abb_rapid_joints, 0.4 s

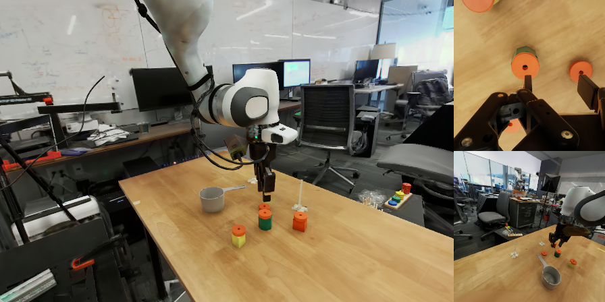R joints 10 35 -2 -113 1 150 34, 606 86 92, 1 1 -100, 45 89 1, 56. Camera 209 -355 429, 51 80 -32, 83 -55 -6
MoveAbsJ [9.8,35.5,-1.9,-113.3,1.1,149.5,34.3], vmax, fine, tool0;
g_MoveTo 56.4;

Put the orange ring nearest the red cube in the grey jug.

MoveAbsJ [11.2,45.2,-0.6,-100.7,0.2,145.6,33.1], vmax, fine, tool0;
g_MoveTo 56.1;
